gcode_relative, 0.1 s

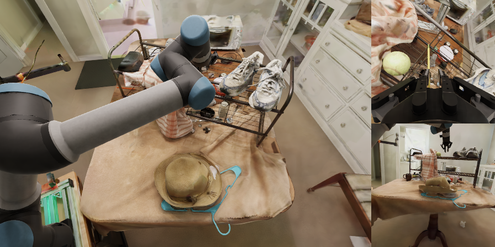R 830 243 394, 43 39 -82, 90 -28 34, 21. Camera 456 -267 849, 29 51 -81, 87 -49 -1

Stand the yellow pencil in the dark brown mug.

G91 G1 X0.9 Y1.1 Z-6.1 A0.3 B1.0 C0.3 S21.0
